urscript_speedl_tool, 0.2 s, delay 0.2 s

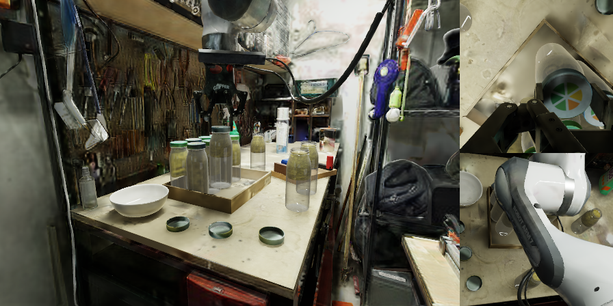R -24 49 599, -1 100 0, -98 0 -18, 51. Camera 262, 0 19 98, 100 1 0

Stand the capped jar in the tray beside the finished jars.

speedl(in_tool([-0.002, 0.008, 0.074, 0.00, 0.00, 0.00]), a=5)
rq_move(223)
